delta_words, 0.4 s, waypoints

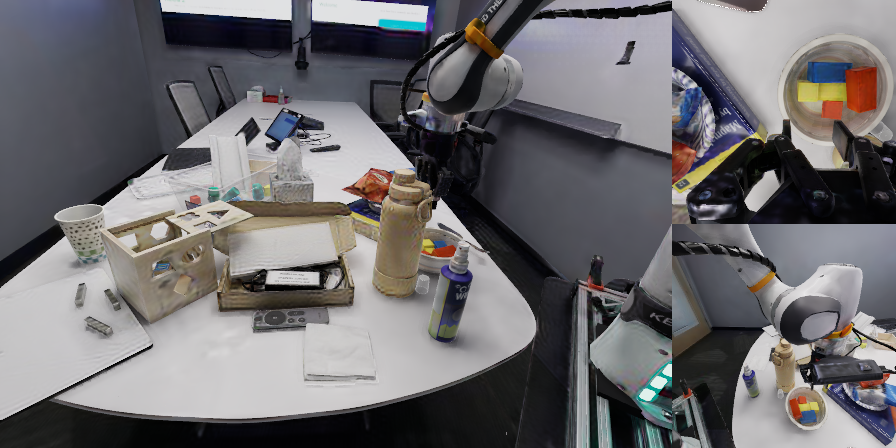R 231 294 729, 1 100 2, 21 2 -98, 41. Camera 443, 2 45 89, 100 -5 0

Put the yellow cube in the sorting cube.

R right 13 down 47 near 5 tipaway 0 close 1
